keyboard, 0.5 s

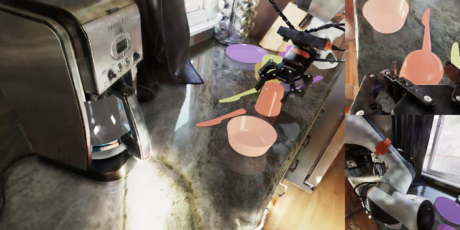R 294 373 589, -61 67 -42, -56 2 83, 88. Camera 424, 1 60 80, 100 -1 0

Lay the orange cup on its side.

> x44
